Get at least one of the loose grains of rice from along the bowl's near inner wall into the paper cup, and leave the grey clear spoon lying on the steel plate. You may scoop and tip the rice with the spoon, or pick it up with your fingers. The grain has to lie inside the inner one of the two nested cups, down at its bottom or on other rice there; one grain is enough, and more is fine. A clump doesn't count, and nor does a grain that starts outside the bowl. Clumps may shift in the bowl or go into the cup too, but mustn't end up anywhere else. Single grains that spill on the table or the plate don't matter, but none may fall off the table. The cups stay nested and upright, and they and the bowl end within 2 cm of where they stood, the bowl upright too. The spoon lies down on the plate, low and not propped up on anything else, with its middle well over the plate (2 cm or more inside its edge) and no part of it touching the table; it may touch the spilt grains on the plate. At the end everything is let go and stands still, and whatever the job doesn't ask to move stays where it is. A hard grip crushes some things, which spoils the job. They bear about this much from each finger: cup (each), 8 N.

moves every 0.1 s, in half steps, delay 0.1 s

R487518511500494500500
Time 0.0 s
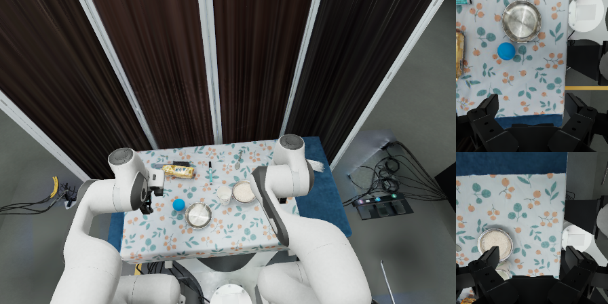C557 R543738356500600499511499401085e554654239 L421739347500600500507500400085e429654228

R476538522500488500500
R461560533500484500500
R453580540498484500500
R451588540496484500500
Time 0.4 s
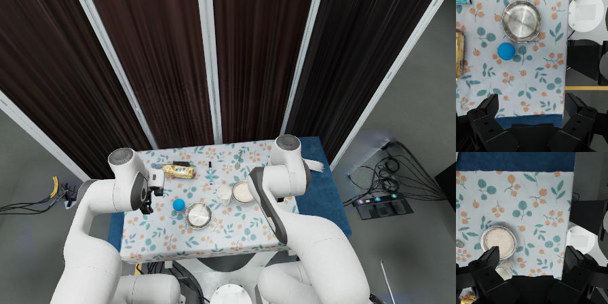C557 R540741359500600501515501401085e554652242 L421739347500600500507500400085e429654228

R448590542496486502500
R446590544496486502500
R446588542496486502500
R446588542496486502500
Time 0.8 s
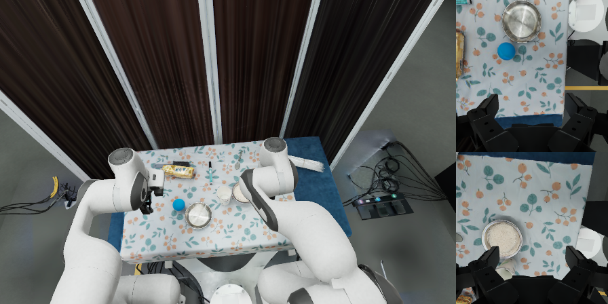C557 R533752366501600502522502402085e553648254 L421739347500600500507500400085e429654228

R446588544496486502500
R448584546496486504500
R450588544496486504500
R455590540496486504500
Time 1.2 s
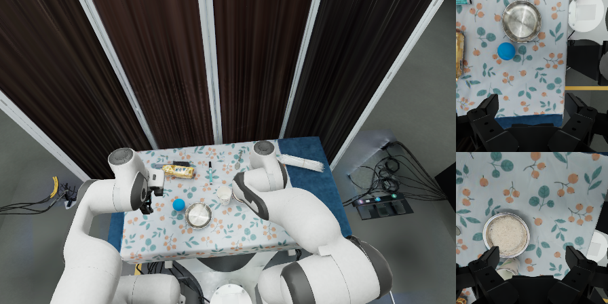C557 R527764371501600502528502404085e551646267 L421739347500600500507500400085e429654228

R461586535494486502500
R468572527494490502500
R476564522496492502500
R482554519
